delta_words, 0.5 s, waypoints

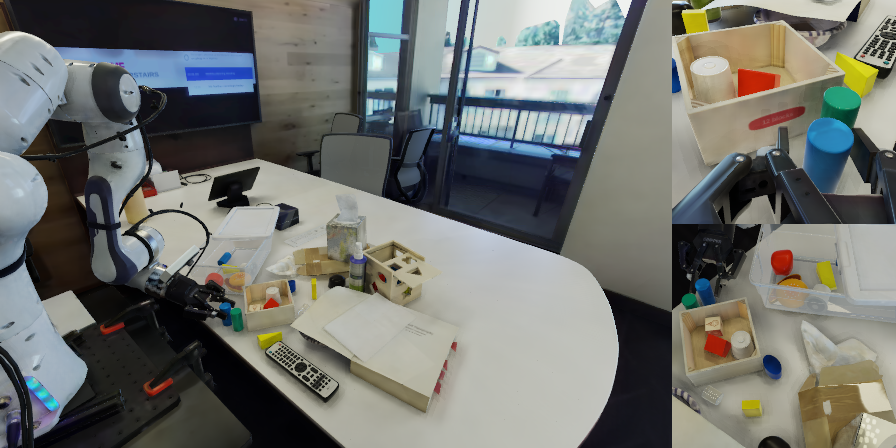R -306 601 719, 91 38 -14, -15 0 -99, 48. Camera 647, 0 43 90, 100 1 0

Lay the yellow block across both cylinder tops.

R right 14 up 96 away 13 ccw 3 tipleft 6 close 1
